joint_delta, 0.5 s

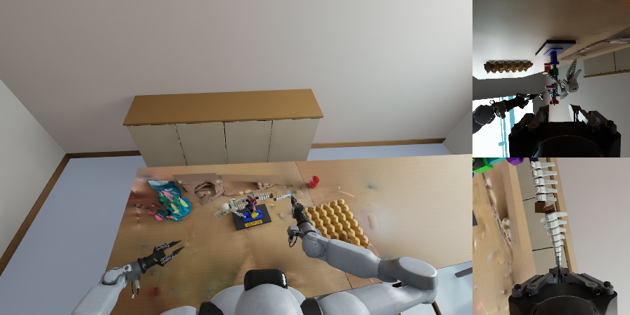R joints 8 19 -73 120 15 -40 28, 572 -250 225, 97 8 -22, 23 -16 96, 3. L joints -23 13 95 -96 105 40 -57, 347 327 214, 53 -84 -15, 85 52 5, 32. Camera -54 53 1290, 66 -1 -75, -4 -100 -2

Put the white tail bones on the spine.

R405582584449685548700497 L500500500500500500500501
